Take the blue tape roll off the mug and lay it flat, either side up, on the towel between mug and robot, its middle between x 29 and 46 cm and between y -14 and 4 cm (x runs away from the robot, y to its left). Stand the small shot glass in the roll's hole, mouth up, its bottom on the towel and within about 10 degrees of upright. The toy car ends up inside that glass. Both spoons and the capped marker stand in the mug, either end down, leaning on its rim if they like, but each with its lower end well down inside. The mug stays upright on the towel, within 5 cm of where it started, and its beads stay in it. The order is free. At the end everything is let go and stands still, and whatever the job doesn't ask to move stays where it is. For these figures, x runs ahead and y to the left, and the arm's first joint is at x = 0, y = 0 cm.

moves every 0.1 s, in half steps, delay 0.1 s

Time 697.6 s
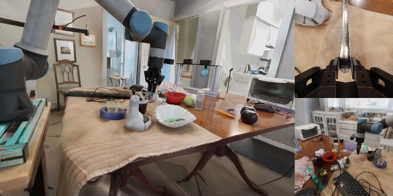C514 R505532435493600506562509422020

R483494470487506521490
R479490463484506524490
R474484457480508530490
R471478451477508533490
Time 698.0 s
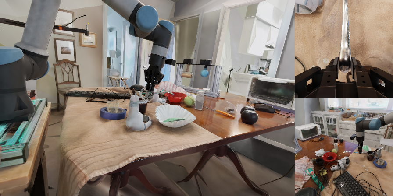C514 R502530429480598497558509419020

R467470446475508534490
R464460443475506534490
R461452442474504537490
R461442442473502539490
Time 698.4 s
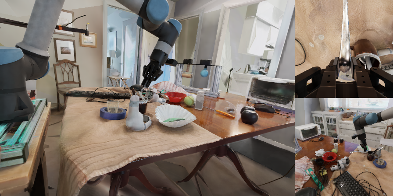C514 R496523420460590484553508415020

R461434441473502539490
R462426440472500537490
R464420443474500537490
R467416446473498535490
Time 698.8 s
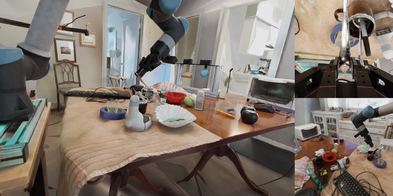C514 R489510409440574469551506414020

R471414449477496533490
R476416452478494531490
R480422456482494529490
R485428463483496527490
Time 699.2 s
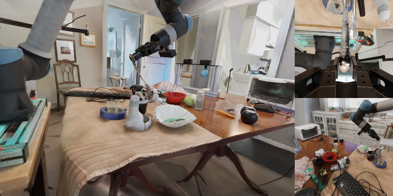C514 R483493400428554458552503415020

R487438469486496523490
R492448475488496518490
R494464481493496514490
R497480488495498509490
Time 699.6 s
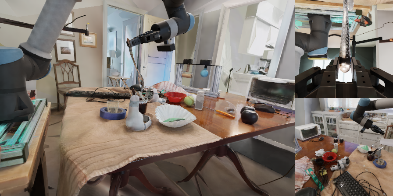C514 R481481395423541451554503416020

R500494494
hold
hold
R499504498
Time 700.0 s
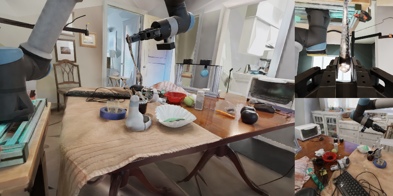C514 R481479394422538450555503416020

R499504498
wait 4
R500512500
R500524500
R500528500
R501528502
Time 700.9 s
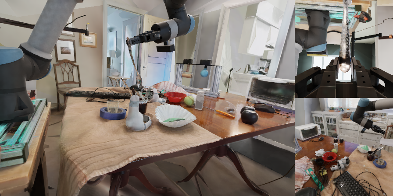C514 R481482393422538450555503416020

R503530503
R503534503
R503534503
R502534504
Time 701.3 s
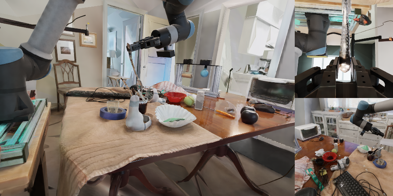C514 R481487394422538450555503416020

R502534506
R502526506
R503524507
R505526507
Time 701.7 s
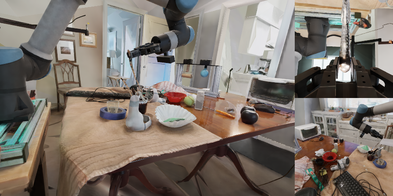C514 R482493394422538450555503416020

R506532508
R506534508
R506532510
R506532510
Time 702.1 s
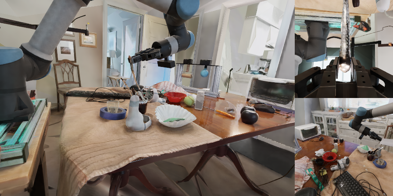C514 R483498395422538450555503416020

R503522507
R503522507
R506524508
R506524508
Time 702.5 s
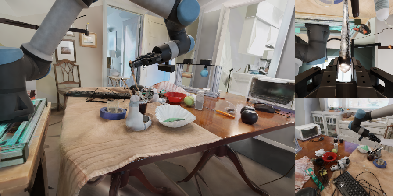C514 R484502396422538450555503416020

R503516507
R502508504
R500504504502500499518
R499502503502500499518
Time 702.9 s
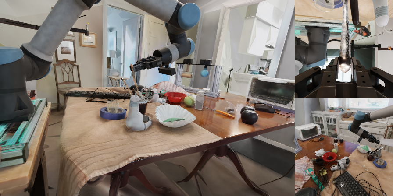C514 R485505396422538450555503416020

R499502503502500499518
R499500503500500500510
hold
hold
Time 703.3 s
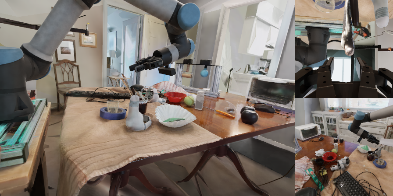C514 R485505397422538450555503416038

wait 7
R509492505
R516484508
R517484510
R515486511500500500540
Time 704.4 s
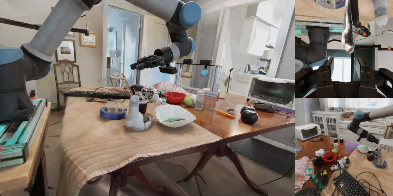C514 R487503398422538450555504416038

R518484512500500500540
R522480512500500500540
R522480512500500500534
R523482514500500500522
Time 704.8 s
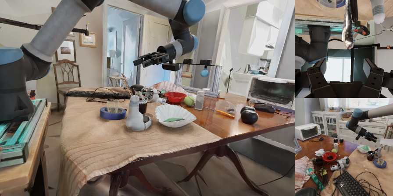C514 R490500400422538451555504416068

R518486512500500500511
R518486512
R520484511
R519488509
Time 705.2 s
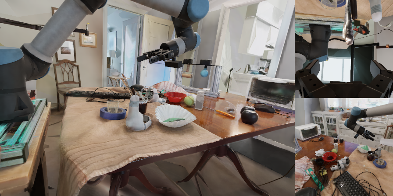C514 R493496402422538451555504416085

R510496504
hold
hold
hold
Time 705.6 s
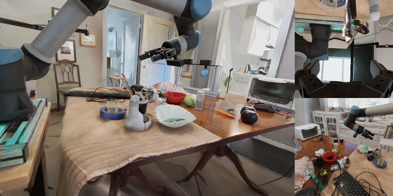C514 R495495403422538451555504416085

hold
hold
hold
hold
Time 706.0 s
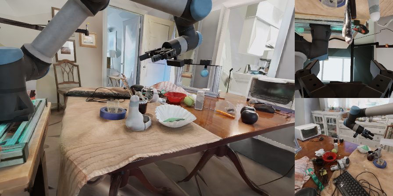C514 R495495403422538451555504416085

hold
hold
hold
hold
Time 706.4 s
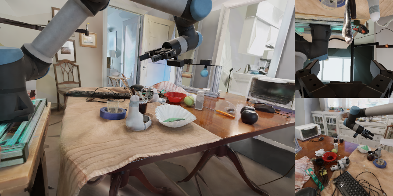C514 R495495403422538451555504416085

hold
hold
hold
hold
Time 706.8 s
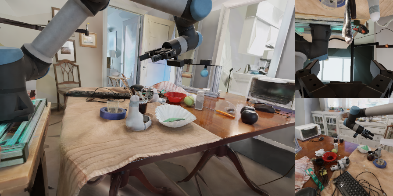C514 R495495403422538451555504416085

done
